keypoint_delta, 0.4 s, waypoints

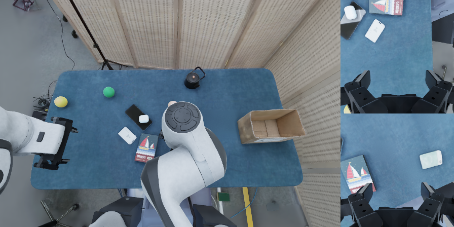R 30 602 101, 2 100 0, 90 -2 -43, 75. L -325 504 83, 2 100 4, -10 4 -99, 85. Camera 833, 0 93 36, 100 0 0

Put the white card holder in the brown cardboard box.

R429528529485500463512500534 L467504486498497495500502495
